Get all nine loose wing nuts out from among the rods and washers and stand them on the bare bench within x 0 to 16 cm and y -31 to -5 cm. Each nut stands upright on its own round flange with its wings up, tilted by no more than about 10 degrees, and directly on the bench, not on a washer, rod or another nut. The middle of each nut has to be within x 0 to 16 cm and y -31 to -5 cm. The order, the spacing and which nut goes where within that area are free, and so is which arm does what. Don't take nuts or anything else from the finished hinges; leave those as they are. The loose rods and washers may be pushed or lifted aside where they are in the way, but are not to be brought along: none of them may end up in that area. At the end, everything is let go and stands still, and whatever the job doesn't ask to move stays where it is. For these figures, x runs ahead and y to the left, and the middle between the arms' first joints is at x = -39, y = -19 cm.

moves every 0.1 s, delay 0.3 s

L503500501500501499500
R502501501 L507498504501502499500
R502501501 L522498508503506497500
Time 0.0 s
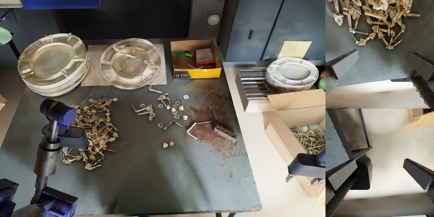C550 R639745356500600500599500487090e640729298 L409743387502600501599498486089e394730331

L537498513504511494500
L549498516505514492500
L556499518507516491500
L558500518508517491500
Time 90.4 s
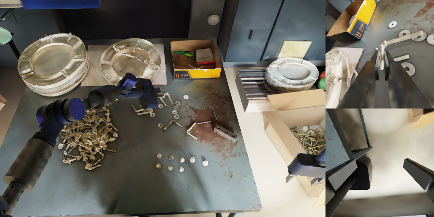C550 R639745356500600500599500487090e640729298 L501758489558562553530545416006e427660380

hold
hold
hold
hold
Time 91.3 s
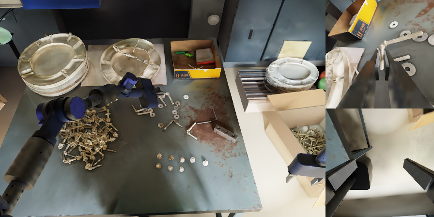C550 R639745356500600500599500487090e640729298 L502757489556562555531545416006e430658380

L529509492501490501500
L517513494501495500500
L505515498
L499513500
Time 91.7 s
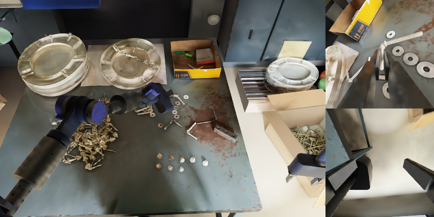C550 R639745356500600500599500487090e640729298 L515759485544563565548544425006e447655374

L500508500
L501504499
L500501500
hold
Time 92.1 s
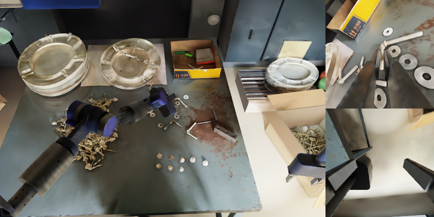C550 R639745356500600500599500487090e640729298 L517764485542562567550546427006e454663369

hold
hold
hold
L500500500500500500529
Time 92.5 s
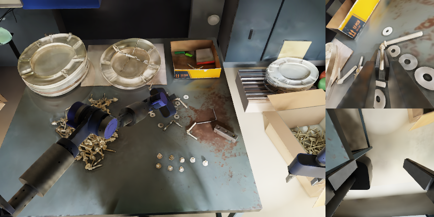C550 R639745356500600500599500487090e640729298 L517764485542562567550546427006e455664368

L500500500500500500529
L500500500500500500513
hold
hold
hold
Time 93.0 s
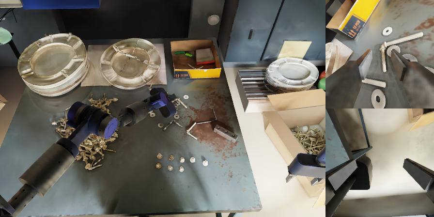C550 R639745356500600500599500487090e640729298 L517764485542562567550546427036e455664368

L499498499
L499495498
L497488494
L495480493
L493484497498492494500
L492491502498486489500
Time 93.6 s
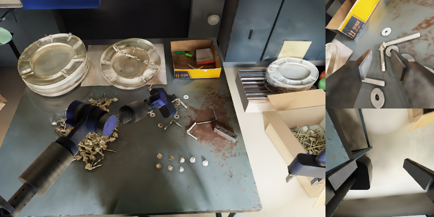C550 R639745356500600500599500487090e640729298 L517763483542562566549546426036e453661370

L489497506498477480500
L483504509497470473500
L482508509497472473500
L484509507498476476500
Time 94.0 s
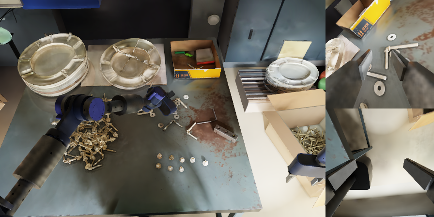C550 R639745356500600500599500487090e640729298 L515756484539558572566537435036e444653375

L491505504500485485500
L497504500500494493500
L499502499500498497500e506498498
Le507495499
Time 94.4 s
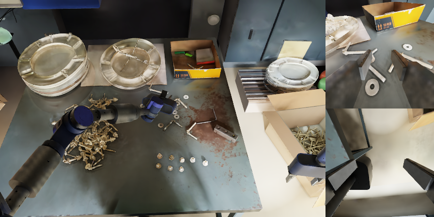C550 R639745356500600500599500487090e640729298 L507759487528548583594504466036e433667376

hold
hold
hold
L501503501500500500464
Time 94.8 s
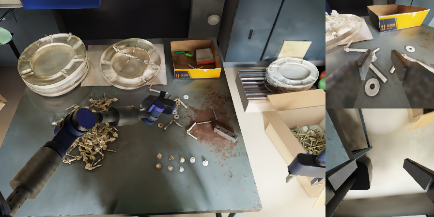C550 R639745356500600500599500487090e640729298 L506759488526546585595501470036e435668376

L501505503500500500464
L501504503500500500483
L500506502e512502495
L501506502e514502494
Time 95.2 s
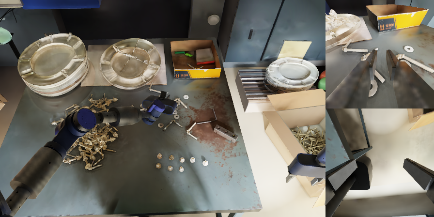C550 R639745356500600500599500487090e640729298 L507759488527546585595500470008e436669375

L501505503
L501507503
L501508504
L502508502
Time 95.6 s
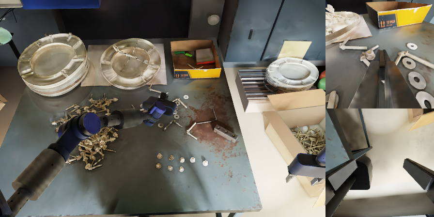C550 R639745356500600500599500487090e640729298 L507762489527546585595500470000e440671373

L501505502
L501504502e509506493
L501504501e509505494
L501502500
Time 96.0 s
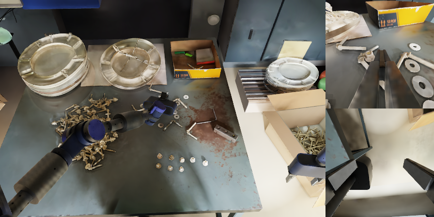C550 R639745356500600500599500487090e640729298 L508764491527546585595500470000e443675370

L500502500
L496501500
L492500499
L491499499
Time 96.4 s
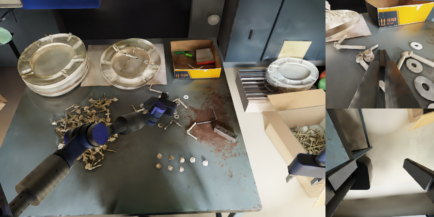C550 R639745356500600500599500487090e640729298 L508766491527546585595500470000e445677368

L491499499
L495500500
L494499500e502492502
L492500498e501488504
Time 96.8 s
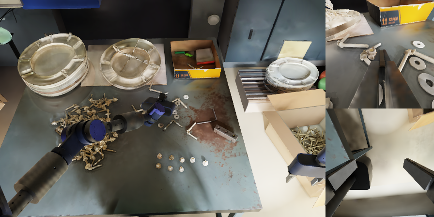C550 R639745356500600500599500487090e640729298 L505766490527546585595500470000e443675370

L491498500
L491499499
L491499499
L491500499
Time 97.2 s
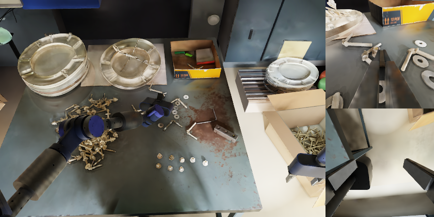C550 R639745356500600500599500487090e640729298 L502766490527546585595500470000e442671372

L494499500e503493501
L498500500e506495499
hold
hold
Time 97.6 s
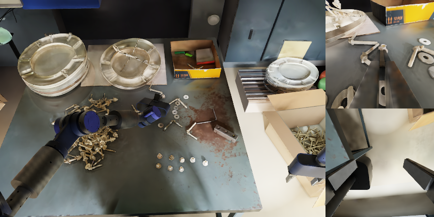C550 R639745356500600500599500487090e640729298 L498766490526546585595500470000e439669374

hold
hold
L500498499500500500531
L499496497500500500531
L498489494500500500517
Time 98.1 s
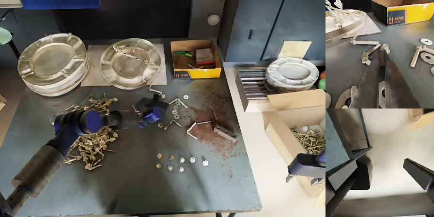C550 R639745356500600500599500487090e640729298 L498766490526546585595500470000e440667374

L497483492
L500483498499500500500e504475504
L502486504497499501500e511480500
L507491511495500501500
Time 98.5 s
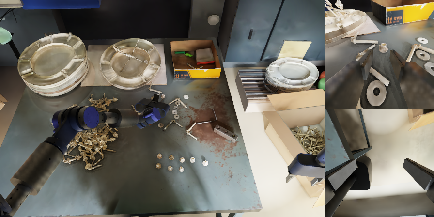C550 R639745356500600500599500487090e640729298 L498764487526547584595501470031e439663376

L511494517494500501500
L508496513496500501500
L505498506
L503499503
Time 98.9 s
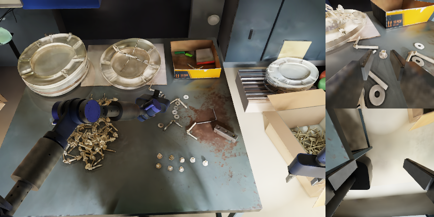C550 R639745356500600500599500487090e640729298 L498760490525552582595501470031e442656376

hold
hold
hold
L500503499502497499506
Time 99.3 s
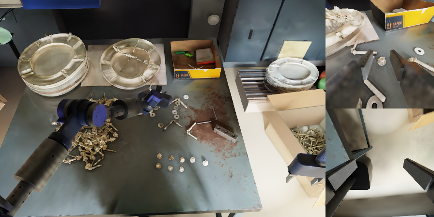C550 R639745356500600500599500487090e640729298 L501758493525554581595500470031e447657374

L500505499504495499506
L501506499505495499500
L501506498506494498500
L501506500503497499500
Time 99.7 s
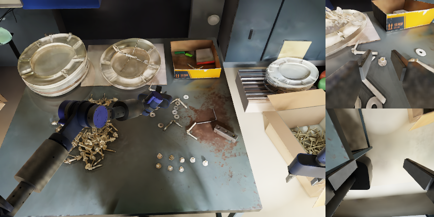C550 R639745356500600500599500487090e640729298 L500758493523552582596500473036e447659373

L502508501
L500507503
L500507503
L501506503
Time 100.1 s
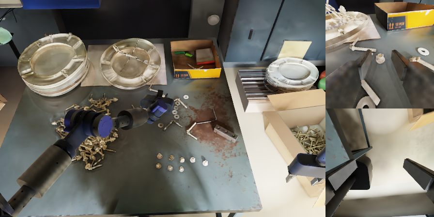C550 R639745356500600500599500487090e640729298 L502761492519547586598500478037e450667370

L501507502
L501506503
L500506503
L500505501
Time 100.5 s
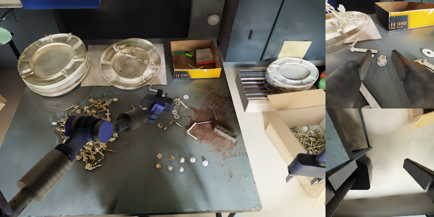C550 R639745356500600500599500487090e640729298 L501763495519546587598501478037e449672368

L500504501
L501502501
L500503500
hold
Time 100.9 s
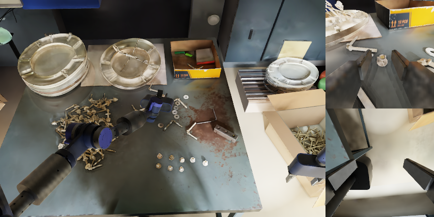C550 R639745356500600500599500487090e640729298 L501765496519546587598501478037e449678366

hold
hold
hold
L500500500500500500495
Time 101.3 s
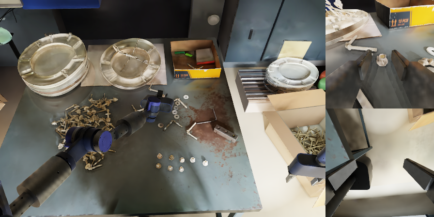C550 R639745356500600500599500487090e640729298 L502766496519546586598500478037e448681365

L500500500500500500495
L500500500500500500493
L500500500500500500493
L500500500500500500493
L500500500500500500493
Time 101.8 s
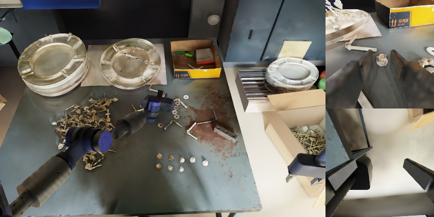C550 R639745356500600500599500487090e640729298 L502766496519546586598500478031e448681365

L500500500500500500493
L500500500500500500493
L500500500500500500493
L500500500500500500493
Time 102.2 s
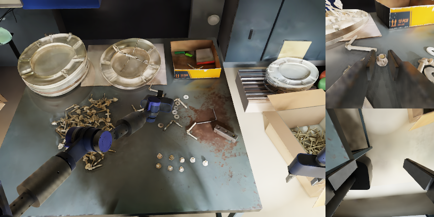C550 R639745356500600500599500487090e640729298 L502766496519546586598500478021e448681365

L500500500500500500495
L500500500500500500495
L500498500500500500507
L500496499
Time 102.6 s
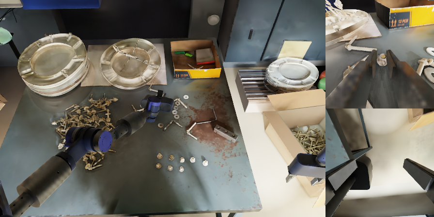C550 R639745356500600500599500487090e640729298 L502765496519546586598500478018e448681365

L500490499
L499484499
L499484498
L500484499
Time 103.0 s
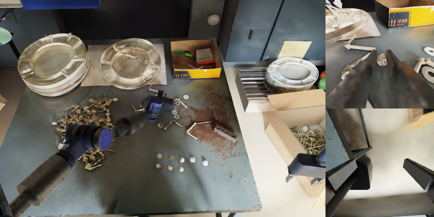C550 R639745356500600500599500487090e640729298 L502765495520547586598499478018e449677366

L500489500
L500493500
L500497500
hold
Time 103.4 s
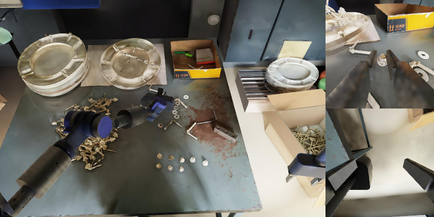C550 R639745356500600500599500487090e640729298 L502759494520547586598500478018e450667370

hold
hold
L501498496
L503497492
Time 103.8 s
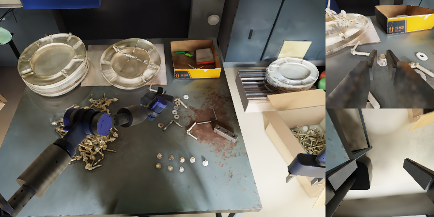C550 R639745356500600500599500487090e640729298 L502758494520547586598500478018e450664371

L508494475
L512492458
L517491446
L520488441500500501500
L520493437
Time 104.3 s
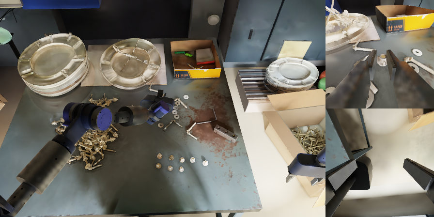C550 R639745356500600500599500487090e640729298 L503757486519547586598500479018e451657371

L520493438499501500500
L520495437
L520497437499500501500
L520500436
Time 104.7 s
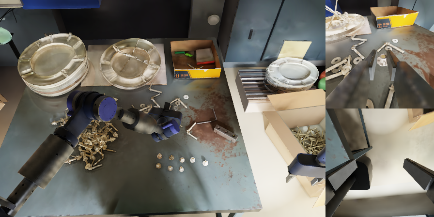C550 R639745356500600500599500487090e640729298 L511753460519547586598500479018e457643369

L519500437e512499490
L519503436499501500500e509506492
L519505437
L519508437
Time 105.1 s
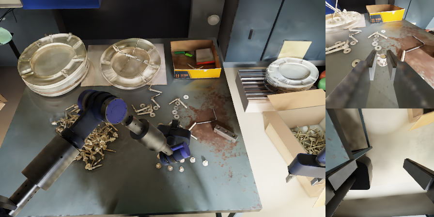C550 R639745356500600500599500487090e640729298 L520752433518548586598501479018e466638362

L520509436499500500500e515519485
L519510438e511524488
L517512441498500500500
L512516457
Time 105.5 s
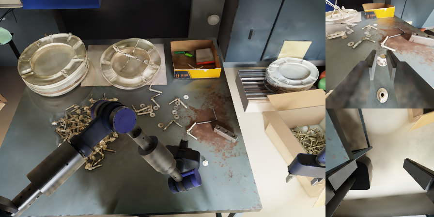C550 R639745356500600500599500487090e640729298 L528754406519549585598500478018e473641356

L508519472e502530494
L504518487e493532503
L500519494
L499512499
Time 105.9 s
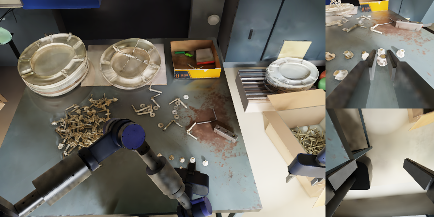C550 R639745356500600500599500487090e640729298 L535759385519551584597500478018e478650349

L499507499e488518508
L500504500e485520511
L499503500
hold
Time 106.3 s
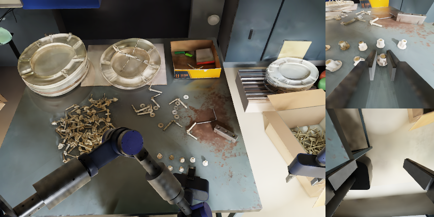C550 R639745356500600500599500487090e640729298 L535765382519551584598500478018e476659350

hold
hold
hold
L500500500500500501518
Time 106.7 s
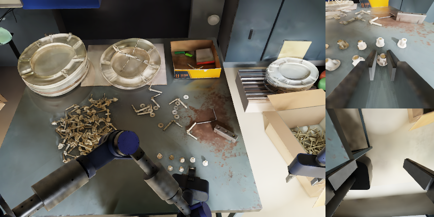C550 R639745356500600500599500487090e640729298 L535766383519551584598500478018e472664352

L500500500500500501518
L501500499500500500505
hold
hold
hold
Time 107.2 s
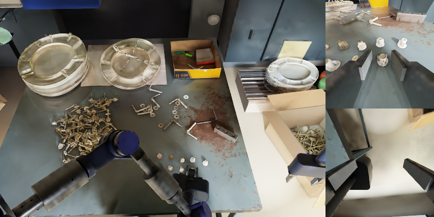C550 R639745356500600500599500487090e640729298 L535766383519551584598501478036e472664352

L499498499
L499497498
L499490495e493501507
L498483491e491499509
L498478490
L498475491
L498465490
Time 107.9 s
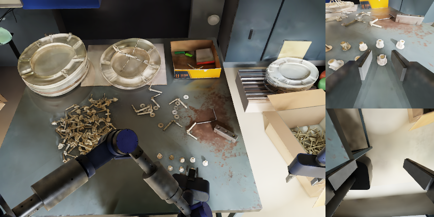C550 R639745356500600500599500487090e640729298 L534763381519551584598500478036e471663353

L498457490e493479511
L498457491e491482511
L498460492
L500475495
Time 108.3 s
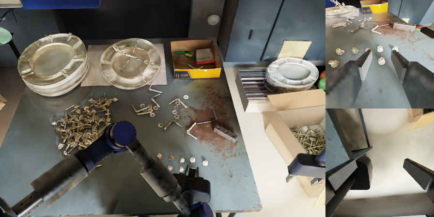C550 R639745356500600500599500487090e640729298 L533750376519551584598500478036e470657356

L500488498
L499495499e495504504
Le495507504
hold
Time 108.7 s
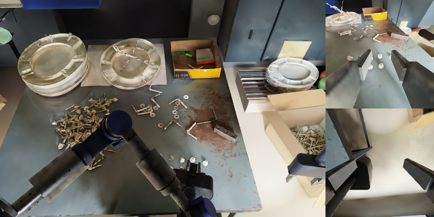C550 R639745356500600500599500487090e640729298 L533736374519551584598500478036e468650359

hold
hold
hold
hold
